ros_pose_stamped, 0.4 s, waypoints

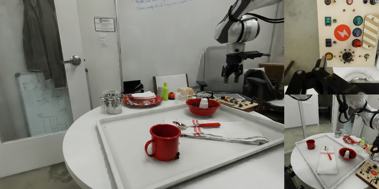R 657 -364 126, -1 0 -100, 3 100 0, 84. Camera 129 483 311, 85 -46 -26, -48 -88 -3
pose: {position: {x: 0.6570, y: -0.3641, z: 0.1260}, orientation: {x: -0.014, y: -1.000, z: 0.002, w: 0.003}}
gripper: {position: 0.0839}

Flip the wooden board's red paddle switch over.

pose: {position: {x: 0.6552, y: -0.3600, z: 0.1273}, orientation: {x: -0.013, y: -1.000, z: 0.000, w: 0.002}}
gripper: {position: 0.0842}
